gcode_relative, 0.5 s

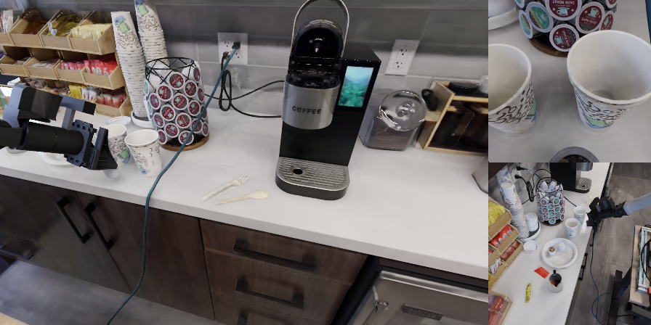R 443 -79 81, 79 -14 -60, -17 -99 0, 48. Camera 70 -580 453, 77 24 -59, 30 -95 0

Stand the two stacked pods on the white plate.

G91 G1 X-9.4 Y48.9 Z-2.6 A0.4 B0.6 C-0.9 S41.8
